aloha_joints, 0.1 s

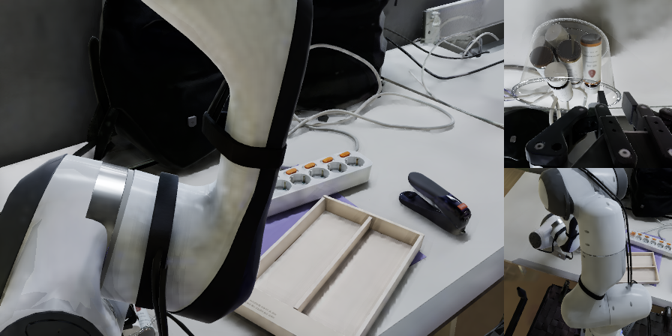R joints 25 27 18 -134 -108 134 152, 466 298 77, 73 -16 -67, 22 98 1, 26. Camera 20 359 544, 67 -50 -55, -60 -80 0
[0.438, 0.478, 0.321, -2.332, -1.888, 2.336, 2.657, 0.29]

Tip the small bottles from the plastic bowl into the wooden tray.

[0.452, 0.505, 0.315, -2.316, -1.896, 2.297, 2.671, 0.30]
